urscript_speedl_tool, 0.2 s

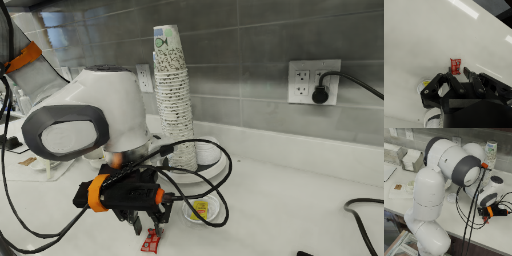R -138 384 373, 0 100 0, -99 0 16, 44. Camera 423, -4 39 92, 99 11 0

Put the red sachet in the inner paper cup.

speedl(in_tool([0.001, 0.003, 0.028, 0.00, 0.00, 0.00]), a=5)
rq_move(127)
